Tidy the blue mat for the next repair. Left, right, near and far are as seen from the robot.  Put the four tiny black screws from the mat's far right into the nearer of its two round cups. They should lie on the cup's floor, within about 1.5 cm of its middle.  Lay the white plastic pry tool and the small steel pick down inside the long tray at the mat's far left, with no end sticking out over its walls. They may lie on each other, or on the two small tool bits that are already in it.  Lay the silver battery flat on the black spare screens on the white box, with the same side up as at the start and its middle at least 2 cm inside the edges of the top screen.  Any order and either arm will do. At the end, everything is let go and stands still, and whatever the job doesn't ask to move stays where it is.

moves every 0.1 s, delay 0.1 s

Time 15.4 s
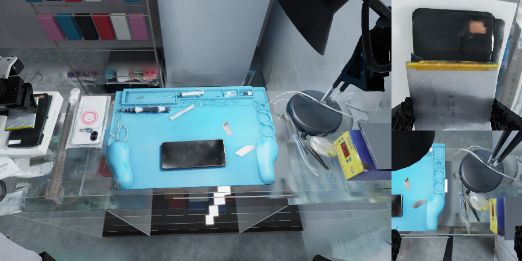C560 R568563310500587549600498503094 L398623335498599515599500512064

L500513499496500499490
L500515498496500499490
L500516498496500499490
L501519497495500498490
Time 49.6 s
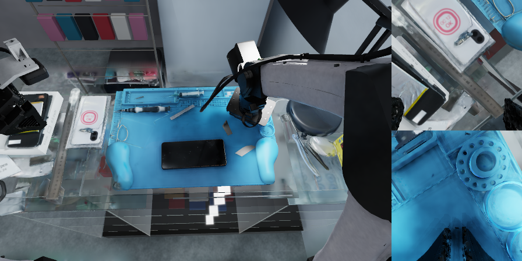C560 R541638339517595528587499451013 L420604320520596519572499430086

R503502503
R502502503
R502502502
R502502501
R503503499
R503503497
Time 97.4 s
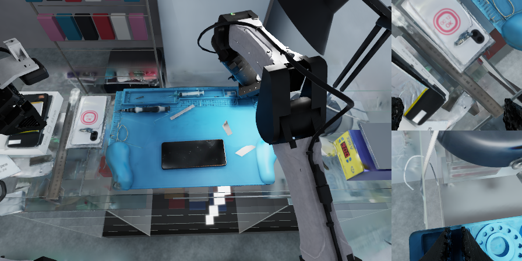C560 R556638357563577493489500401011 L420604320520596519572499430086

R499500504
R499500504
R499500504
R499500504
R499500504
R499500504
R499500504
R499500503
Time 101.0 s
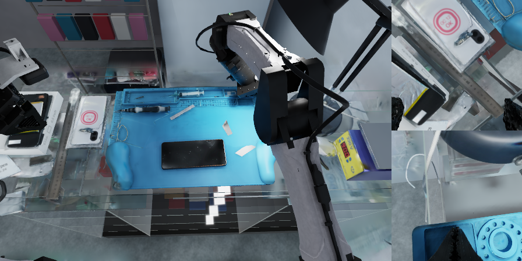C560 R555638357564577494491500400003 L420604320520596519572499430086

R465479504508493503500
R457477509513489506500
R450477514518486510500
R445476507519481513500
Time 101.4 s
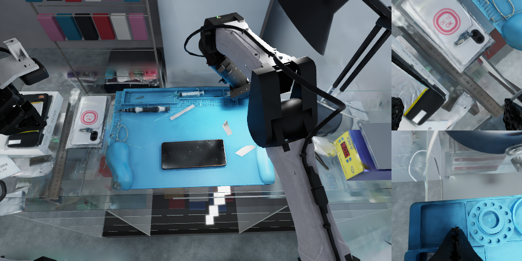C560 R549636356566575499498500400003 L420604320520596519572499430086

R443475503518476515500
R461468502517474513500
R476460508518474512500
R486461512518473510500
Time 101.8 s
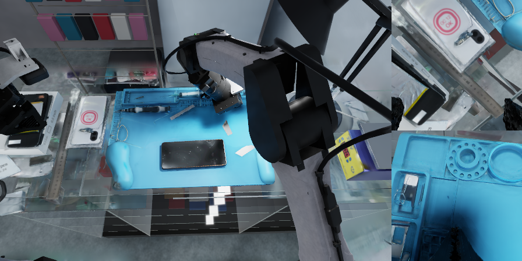C560 R535636348557581515521503402003 L420604320520596519572499430086

R491463515517473508500
R494462521519472507500
R495459525521471507500
R500459521518471505500
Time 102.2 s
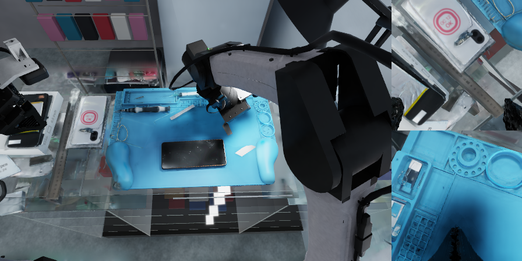C560 R535634344547583530544508411003 L420604320520596519572499430086

R505458515516471503500
R511461513513471501500
R514463510511471500500
R520468510509473500500
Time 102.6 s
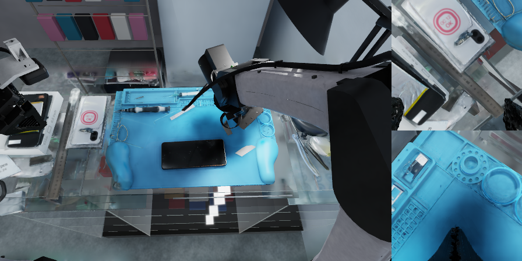C560 R538631340536584541567508426003 L420604320520596519572499430086

R526472509507474500500
R531476510505475500500
R530477512505476500500
R518475516508481501500
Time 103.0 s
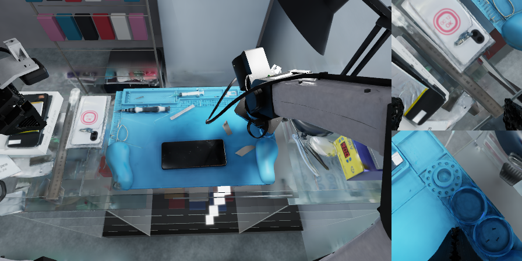C560 R549632336527587541581502441003 L420604320520596519572499430086

R507480511506486502500
R500484508505491502500
R499485506505494502500
R501488502503497502500
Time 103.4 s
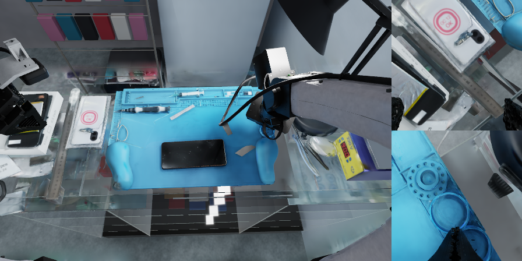C560 R553633335521590538587500451003 L420604320520596519572499430086

R502489501502498502500
R503490501502499501500
R504490503502499501500
R505490504503500501500
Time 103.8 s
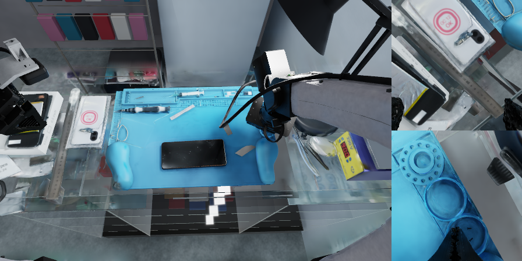C560 R552635331520592533588498453003 L420604320520596519572499430086

R505491506503500501500
R504492509504500501500
R503493511504500502500
R502490514506500502500
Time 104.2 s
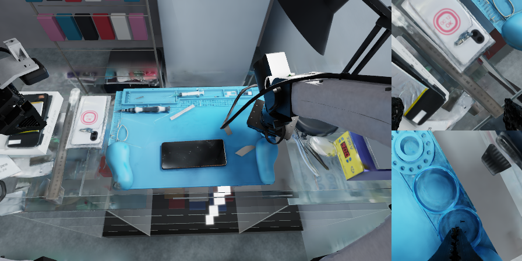C560 R553636329519594528588496454003 L420604320520596519572499430086

R502487516507500501500
R502484518509500501500
R502483519509500501500
R502483519509500501500
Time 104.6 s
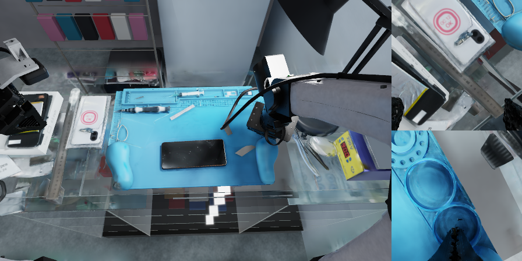C560 R553638328519595525588495454003 L420604320520596519572499430086

R502483519509500501500
R502484517509500501500
R501487513507500501500
R499488511507499501500
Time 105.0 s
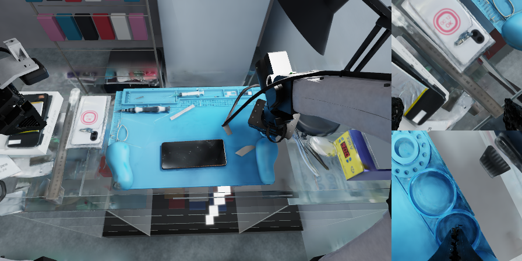C560 R554637330519595527588496453003 L420604320520596519572499430086

R499489510506500501500
R499490508505500501500
R499494505503500500500
R499497502
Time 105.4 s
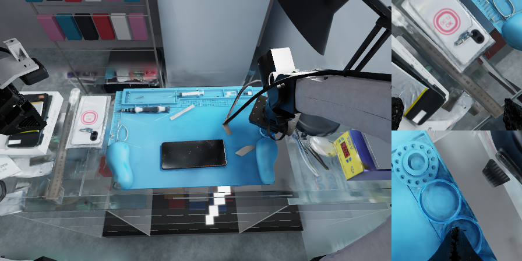C560 R553634332518593531589499454003 L420604320520596519572499430086

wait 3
R500502499
R500504499
R501506499
R501508498
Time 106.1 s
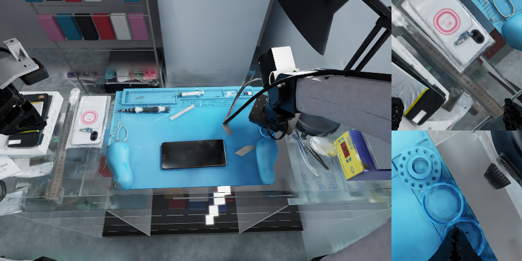C560 R553634333518593533589499454003 L420604320520596519572499430086

R501509497
R501511495
R501511494
R501512493
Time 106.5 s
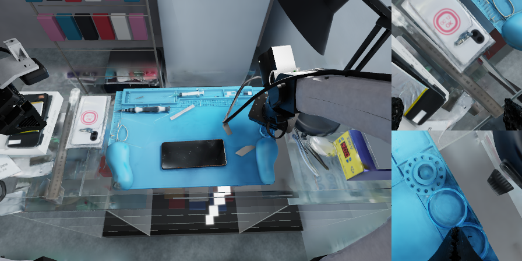C560 R553633334517592535589501454003 L420604320520596519572499430086

R501512492497500499500
R502512492497500499500
R502512491497500499500
R502513490496500499500
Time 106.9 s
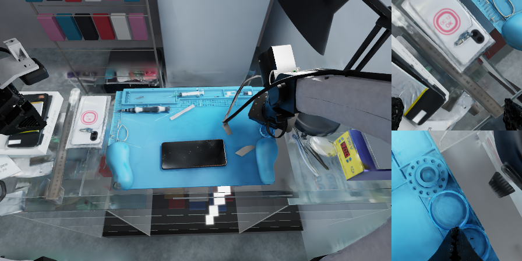C560 R553633335517592536589501454003 L420604320520596519572499430086

R502512490496500499500
R502510492496500499500
R501507495
R501506497
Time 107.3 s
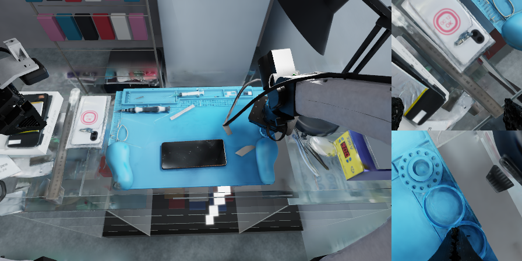C560 R553635333517592534589500454003 L420604320520596519572499430086

R501506497
R501505497
R501504497
R501502498
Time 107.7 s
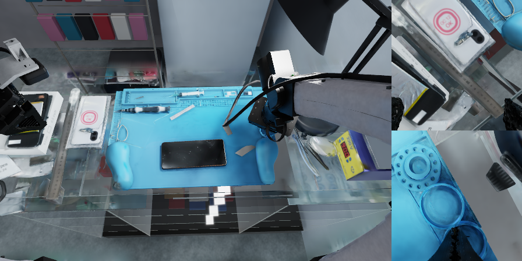C560 R553636333518593533589500454003 L420604320520596519572499430086

R501501498
R500501498
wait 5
R501500499500500500514
R501500499500500500511
R501500499500500500505
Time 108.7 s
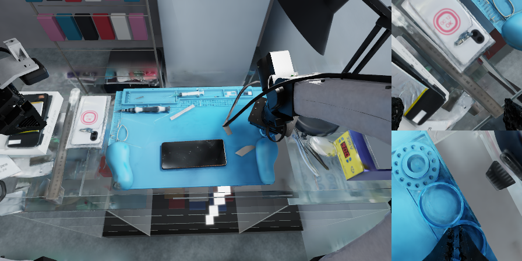C560 R553636332518593532589499454011 L420604320520596519572499430086

hold
hold
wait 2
R499495501504497499500
R499491502507494498500
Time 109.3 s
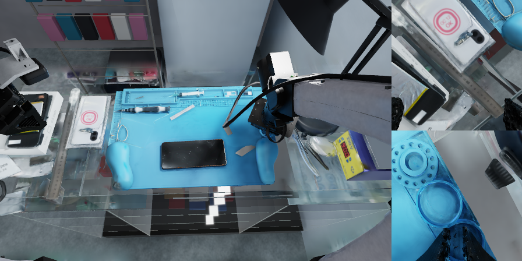C560 R554637332518593532589499454013 L420604320520596519572499430086

R499484504513490496500
R498472511519486495500
R494469514520483495500
R489469517519482496500
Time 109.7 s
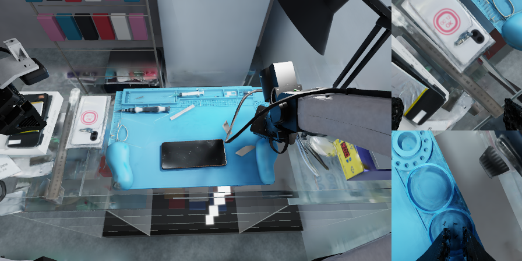C560 R554637328518591537593498462013 L420604320520596519572499430086

R483473519512480498500
R478477518506478500500
R471481516500477503500
R465481515497476505500
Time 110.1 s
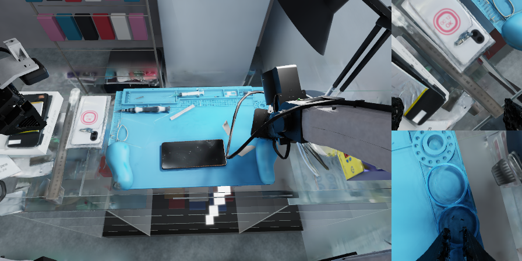C560 R552634329514589544598495479013 L420604320520596519572499430086

R461484513494475505500
R461493506490475505500
R459498501487475503500
R458498499486476503500
